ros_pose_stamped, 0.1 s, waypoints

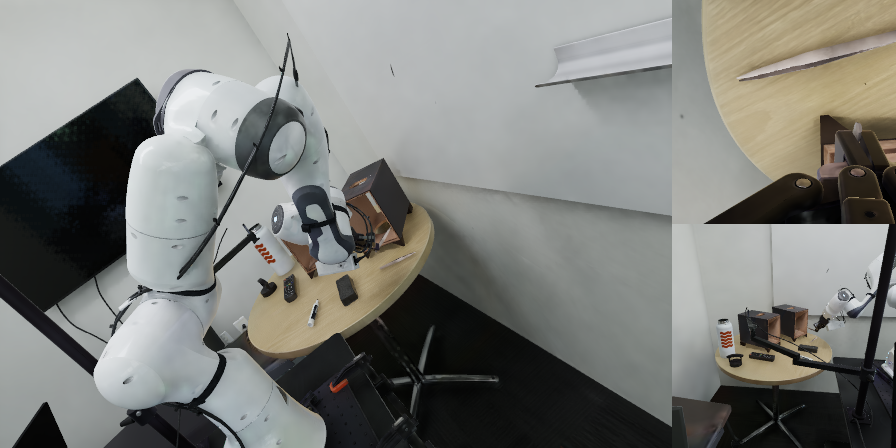R 405 -393 96, 37 -50 -78, 77 63 -3, 4. Camera -583 -255 579, 94 -8 -34, -26 -80 -54
pose: {position: {x: 0.4051, y: -0.3927, z: 0.0958}, orientation: {x: 0.399, y: 0.856, z: -0.155, w: 0.290}}
gripper: {position: 0.0037}

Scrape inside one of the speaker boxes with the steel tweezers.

pose: {position: {x: 0.4219, y: -0.3992, z: 0.0548}, orientation: {x: 0.394, y: 0.864, z: -0.132, w: 0.285}}
gripper: {position: 0.0000}
